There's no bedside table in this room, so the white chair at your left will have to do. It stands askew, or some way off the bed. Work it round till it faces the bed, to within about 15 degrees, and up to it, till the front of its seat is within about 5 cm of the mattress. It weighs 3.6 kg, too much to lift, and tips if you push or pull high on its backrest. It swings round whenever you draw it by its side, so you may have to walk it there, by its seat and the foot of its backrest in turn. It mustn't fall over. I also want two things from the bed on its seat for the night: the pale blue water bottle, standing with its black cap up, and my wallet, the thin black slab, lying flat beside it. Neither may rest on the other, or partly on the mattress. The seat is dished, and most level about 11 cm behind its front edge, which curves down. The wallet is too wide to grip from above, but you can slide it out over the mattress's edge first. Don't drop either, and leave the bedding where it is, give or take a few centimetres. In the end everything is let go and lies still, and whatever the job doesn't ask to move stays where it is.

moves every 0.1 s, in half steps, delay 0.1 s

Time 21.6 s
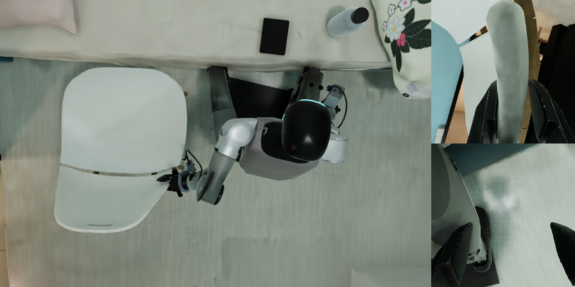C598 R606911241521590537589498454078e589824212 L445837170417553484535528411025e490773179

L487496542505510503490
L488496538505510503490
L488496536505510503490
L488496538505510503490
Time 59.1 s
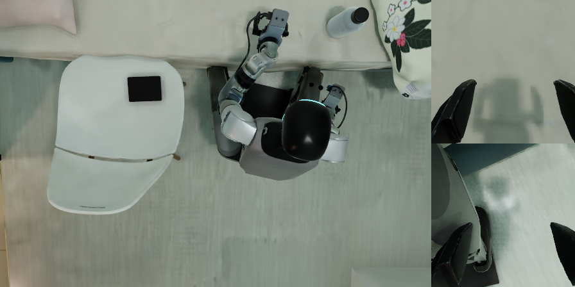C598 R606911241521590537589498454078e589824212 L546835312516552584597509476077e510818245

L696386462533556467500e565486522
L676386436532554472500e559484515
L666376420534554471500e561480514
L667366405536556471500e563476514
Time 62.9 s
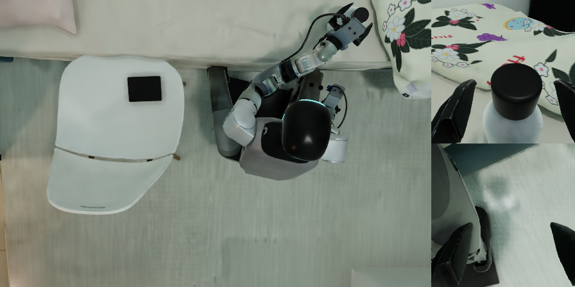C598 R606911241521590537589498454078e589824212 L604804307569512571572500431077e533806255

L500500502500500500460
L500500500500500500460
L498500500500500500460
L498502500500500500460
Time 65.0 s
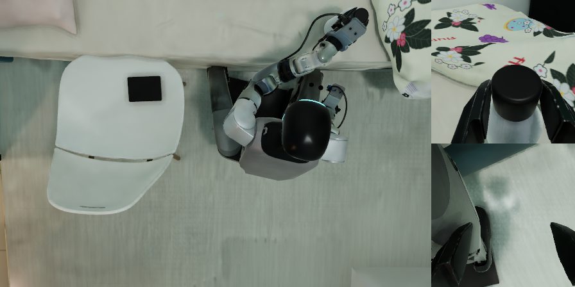C598 R606911241521590537589498454078e589824212 L602797305569514571572500430043e533805256

L501494498
hold
hold
hold
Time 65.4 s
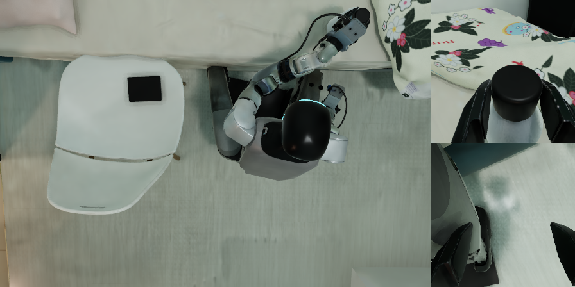C598 R606911241521590537589498454078e589824212 L603796305569512571571499430043e533805256

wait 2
L497502505e500500500
L486500518500494500490e499500502
L470496538500486498490e495500503
L448492559499478496490e489500507
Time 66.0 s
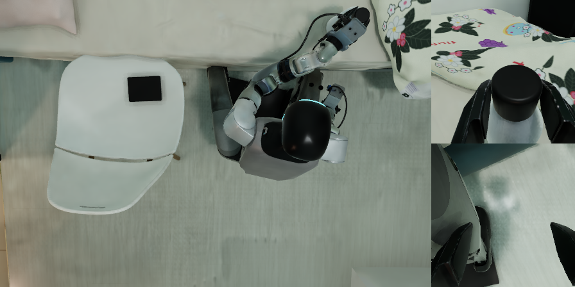C598 R606911241521590537589498454078e589824212 L602796306568512572573499431043e532805256

L425490581501472494490e483502508
L401488595503464493490e478504511
L381486604504458491490e474504512
L359480609506454490490e470502513
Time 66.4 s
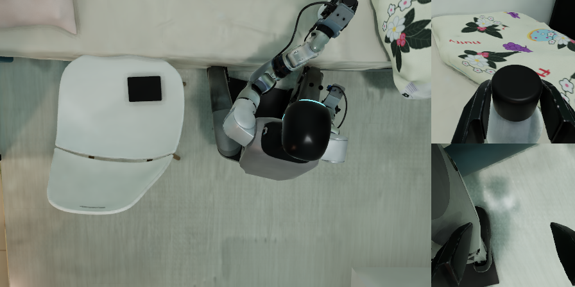C598 R606911241521590537589498454078e589824212 L587794321554509584584497446043e529805258

L335478611506450490490e468502514
L312480608506444492490e464502515
L287482598509440494490e462502513
L269482583509438496490e458502512
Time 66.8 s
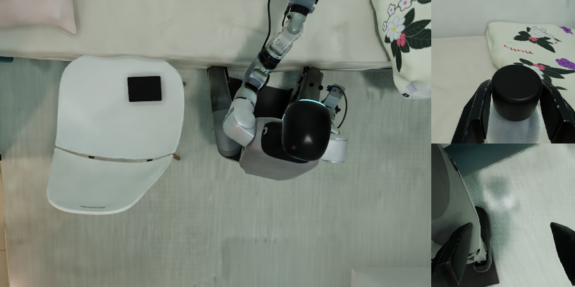C598 R606911241521590537589498454078e589824212 L561792337529505596596494472043e524806259

L252482563510434498490e455500511
L237482542510432500490e453498511
L228486515508432500490e452498507
L224488487507430503490e450498506
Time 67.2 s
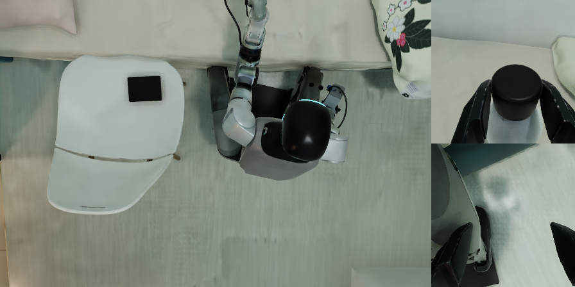C598 R606911241521590537589498454078e589824212 L512791348484501599598492516043e516806261

L225488460505430505490e450496504
L234490433504430507490e449494502
L246492410502432508490e449494500
L259494386499434506490e448494498
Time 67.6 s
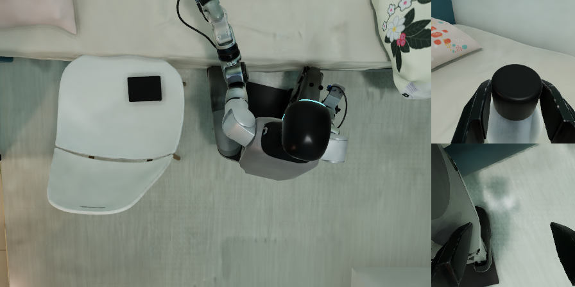C598 R606911241521590537589498454078e589824212 L464792337444501583583492556043e508806261

L278494370497436507490e448492496
L302496356497438507490e451492493
L322498345496442507490e453492491
L345502341495446505490e455490490
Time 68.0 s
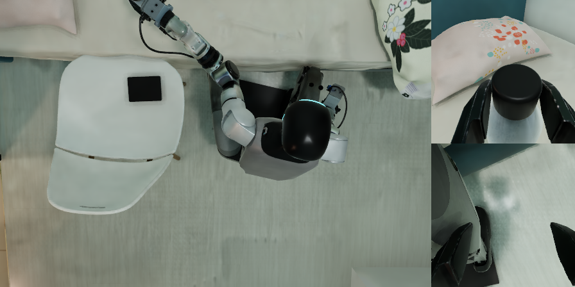C598 R606911241521590537589498454078e589824212 L433795316420503559559494580043e502805261

L366502343493450504490e456490490
L388502348492454502490e456490490
L406500356492458502490e460490489
L423498366492464502490e462490488
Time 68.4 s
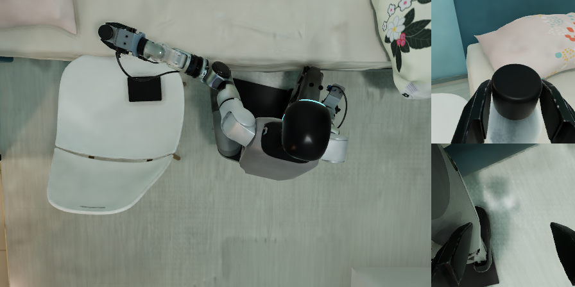C598 R606911241521590537589498454078e589824212 L409801286405510528528496596043e495804259

L439496379492468502490e466490487
L450492395495474503490e470492487
L460488411495478503490e473492488
L469482429495484505490e475492489
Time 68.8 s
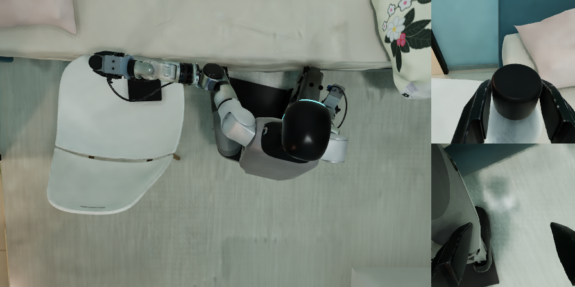C598 R606911241521590537589498454078e589824212 L402806266402516510510497599043e492803258

L474476449494488508490e479494491
L480470468494494510490e482494492
L483466481495498512490e484496493
L486466491495500512490
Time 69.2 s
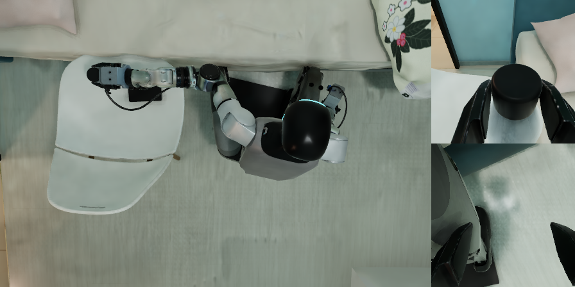C598 R606911241521590537589498454078e589824212 L400807260402517506506497600043e491802258

L486466493496500509490
L486466495496500509490
L487466497496500509490
L487466499496502509490
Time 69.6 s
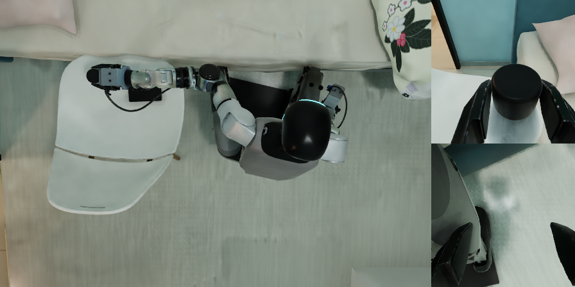C598 R606911241521590537589498454078e589824212 L400807259402517505504498600043e490802257

L490468502496502509490
L495474503498502509490
L496484501
L498490499
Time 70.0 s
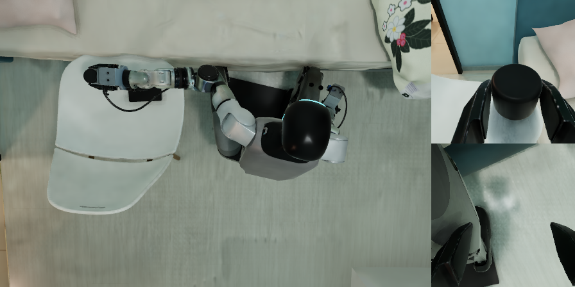C598 R606911241521590537589498454078e589824212 L399804260401514505505500600043e489802257

L498494500
hold
hold
hold
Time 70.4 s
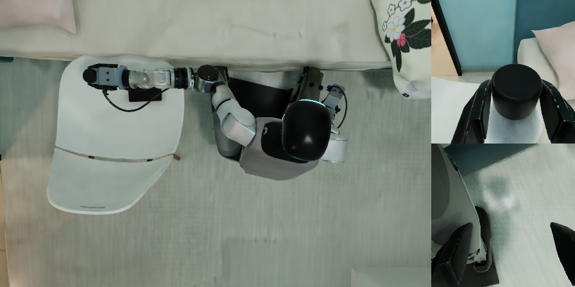C598 R606911241521590537589498454078e589824212 L398803260401513506506500600043e489802257

hold
L500504498
L500508500
L502512500
L502516500
L502520500
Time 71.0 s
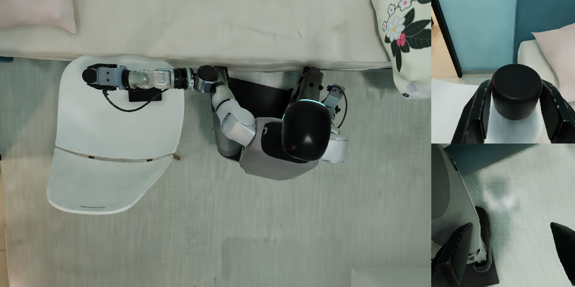C598 R606911241521590537589498454078e589824212 L398803260401512505505500600043e489802256

L502518500
L502516500
L502516500
L502516501
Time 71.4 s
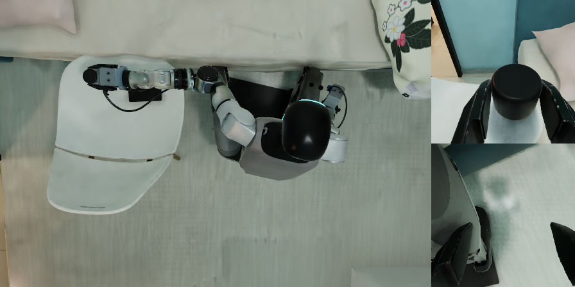C598 R606911241521590537589498454078e589824212 L398804259401512505505500600043e489803256

L502518501
L504518499
L504516499
L502516500
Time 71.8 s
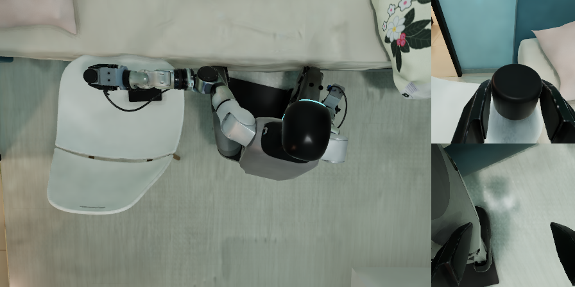C598 R606911241521590537589498454078e589824212 L398806260401512505505500600043e489803256

L502514500
L502514500
L502514500
L502516500
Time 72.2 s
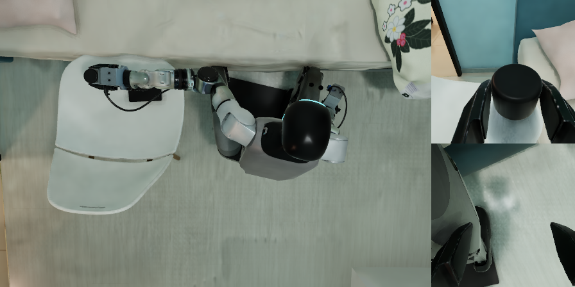C598 R606911241521590537589498454078e589824212 L398806260401512505505500600043e489803256

L504518499
L504514499
L504512499
L501510498
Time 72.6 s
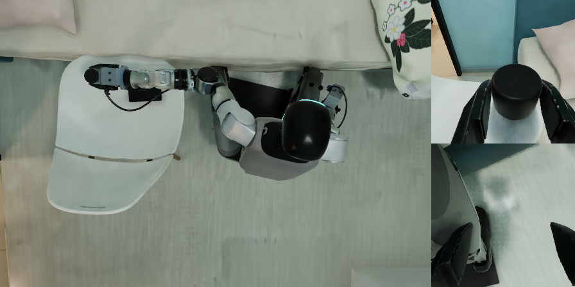C598 R606911241521590537589498454078e589824212 L398807260401512506506500600043e489804255

L501510498
L501510498
L501510498
L502510500
L502510500
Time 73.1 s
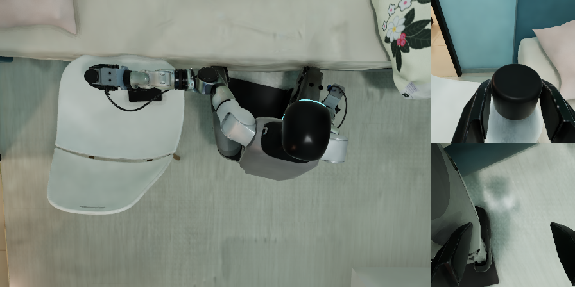C598 R606911241521590537589498454078e589824212 L398807260401511505505499600043e489804255

L502508500
L502508500
L502508500
L502508500
L502506500
L500506500
L500506500
L500506502
L500506500
L500506500
L500504500
L500504502
L500504502
L500504500
L502504500
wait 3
L500504502500500498536
L500502502500500498536
L500500502500500500530
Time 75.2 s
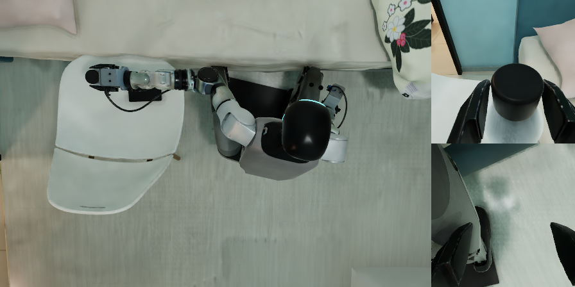C598 R606911241521590537589498454078e589824212 L399810259401515505505500600068e489804255

L499486502499502506510
L499486502
L498488500
L498492500
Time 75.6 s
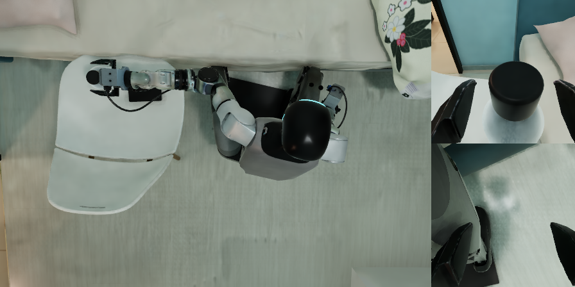C598 R606911241521590537589498454078e589824212 L398809259401513505505500600077e490804255

L506484501
L512476499
L518472498
L520476497
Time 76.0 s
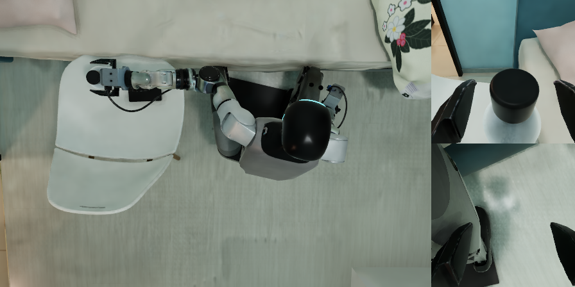C598 R606911241521590537589498454078e589824212 L400806259401511505505500600077e491804256

L520476499
L520476499
L521476501
L516484500
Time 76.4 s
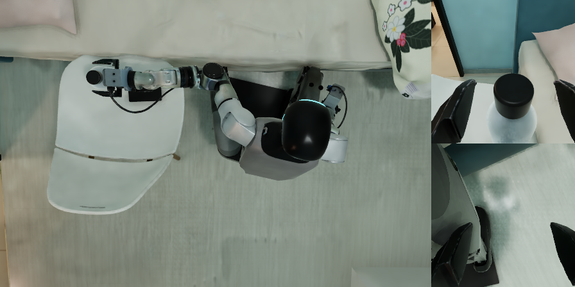C598 R606911241521590537589498454078e589824212 L403800259401511505505500600077e493803259

L515482501
L517480502
L519476504
L519476504
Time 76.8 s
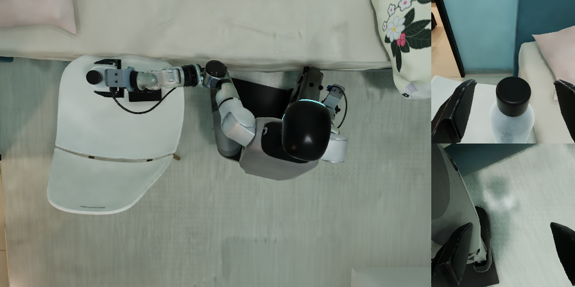C598 R606911241521590537589498454078e589824212 L406796258401511504504500600077e495802261

L519476504
L519476504
L519476504
L519478504
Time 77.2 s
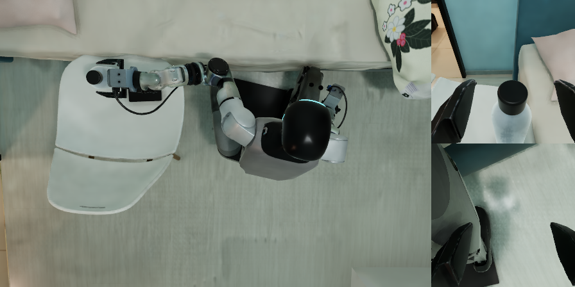C598 R606911241521590537589498454078e589824212 L409791258401511504504500600077e496800262

L514488505
L507498504
L504504507
L502504508
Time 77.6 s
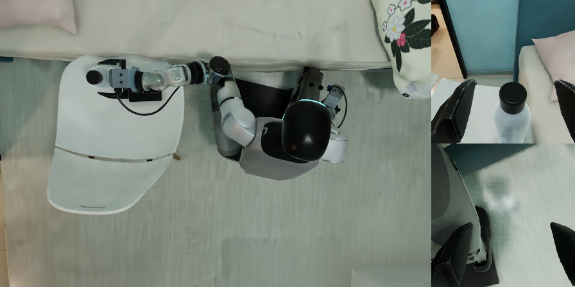C598 R606911241521590537589498454078e589824212 L410789258401511504504500600077e496799263

L502504508
L502506508
L501504506
L501504504
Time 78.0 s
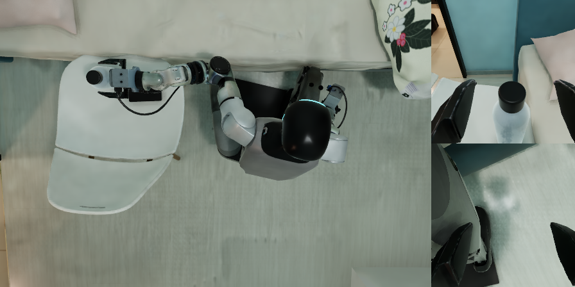C598 R606911241521590537589498454078e589824212 L411789258401511504504500600077e496799263

L501502504
hold
hold
hold
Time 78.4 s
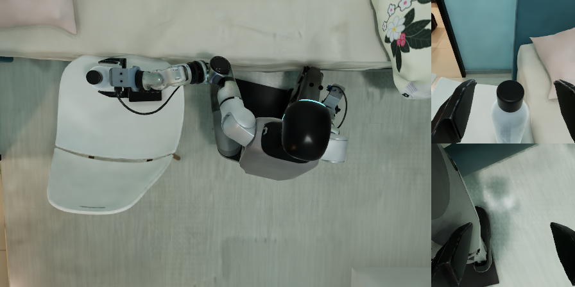C598 R606911241521590537589498454078e589824212 L411789259401512505505500600077e497799263

hold
hold
hold
hold
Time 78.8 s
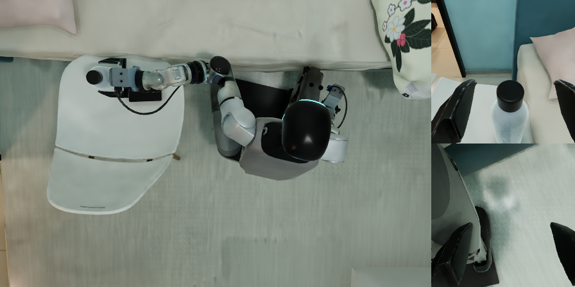C598 R606911241521590537589498454078e589824212 L411789259401512505505500600077e497799263

hold
hold
hold
hold
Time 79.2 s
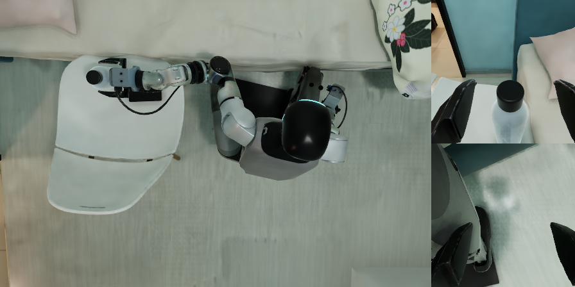C598 R606911241521590537589498454078e589824212 L411789259401512505505500600077e497799263

hold
hold
hold
hold
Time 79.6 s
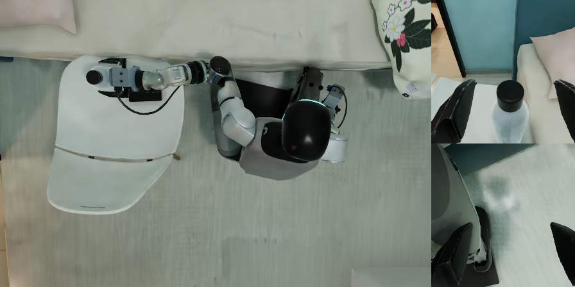C598 R606911241521590537589498454078e589824212 L411789259401512505505500600077e497799263

done
